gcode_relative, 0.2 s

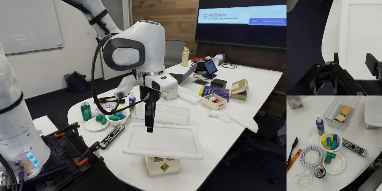R 356 -265 281, 1 0 -100, 80 60 0, 51. Camera 0 -570 635, 65 62 -44, 69 -73 -1

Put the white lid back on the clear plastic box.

G91 G1 X0.0 Y0.0 Z0.0 A0.0 B-0.1 C-0.1 S50.1
